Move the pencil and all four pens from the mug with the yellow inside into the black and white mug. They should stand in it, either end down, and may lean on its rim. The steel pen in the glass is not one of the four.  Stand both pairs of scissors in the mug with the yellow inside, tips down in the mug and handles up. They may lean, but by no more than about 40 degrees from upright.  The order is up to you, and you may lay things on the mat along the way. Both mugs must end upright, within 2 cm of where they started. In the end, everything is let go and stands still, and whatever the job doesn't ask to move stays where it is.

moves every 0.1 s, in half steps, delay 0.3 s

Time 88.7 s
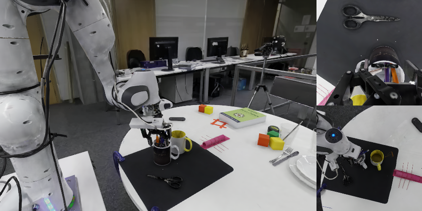C522 R499617421514599502407513533070e426469377

R502502501500500500460
R500502500500500500460
R498502499500500500460
R498502499500500500460
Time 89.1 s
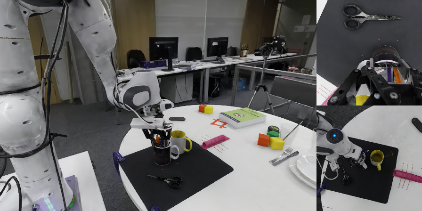C522 R500617421514599502407513535051e427469377

hold
hold
hold
hold
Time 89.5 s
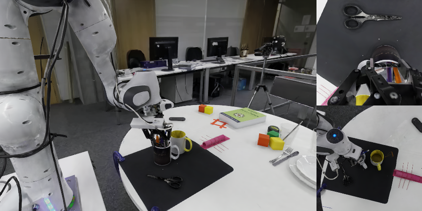C522 R500617421514599502407513535051e427469377

R492484493
R486466485
R478436471
R469406460
R466374459501502504490
R464352464500506506490
R475342487502514513490
R487340508502520520490
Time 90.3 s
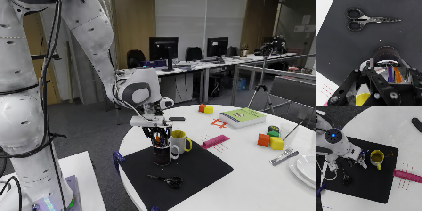C522 R500613419514599501408513536051e422468374

R494362523502520520490
R499386534502520520490
R492430529503514516490
R483462526504508514490
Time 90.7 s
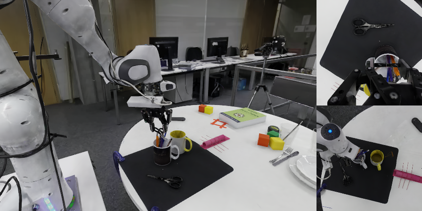C522 R500592416510599498411510544051e408465366

R478482520505504510490
R475490517505502510490
R477492517504500508490
R477490517504500508490
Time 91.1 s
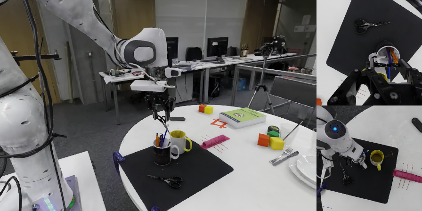C522 R502582418506600497413507550051e406465364

R481490517504500506490
R488490511
R494492504
R497494497
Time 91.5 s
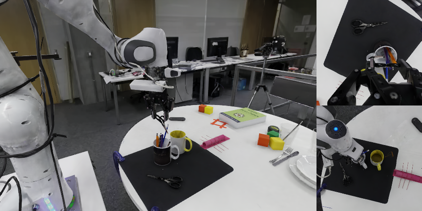C522 R500582419503600497414504551051e406465364

R498496495
R498496495
R498496495
R497498497
